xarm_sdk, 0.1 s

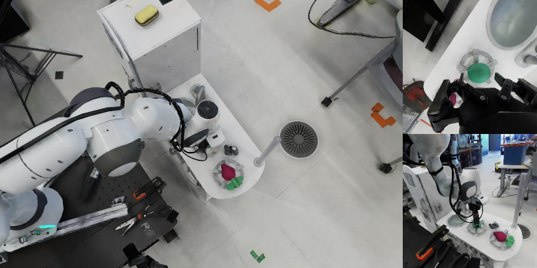R 625 -27 60, 0 1 -100, 75 66 1, 87. Camera 386 -348 1366, 17 26 -95, 84 -55 0
arm.set_servo_cartesian([624.7, -26.7, 60.4, 179.6, -0.1, 131.2])
arm.set_gripper_position(850)

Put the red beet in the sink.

arm.set_servo_cartesian([623.0, -40.0, 98.9, 179.9, 0.1, 129.4])
